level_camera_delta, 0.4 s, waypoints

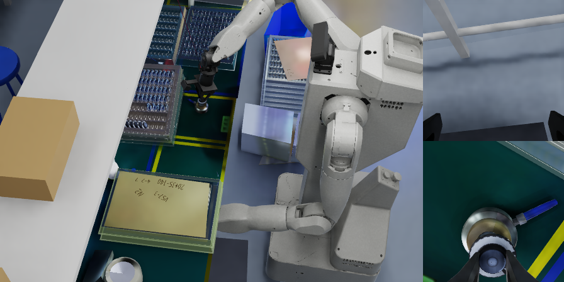R -39 1769 1683, -18 98 -8, -38 0 93, 22. L -167 2147 1260, -79 61 8, 20 13 97, 89. Base. Camera 1830, 0 77 63, 100 0 0

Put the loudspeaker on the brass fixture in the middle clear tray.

R462438496501499503494 L502506498500500500500 B500500500
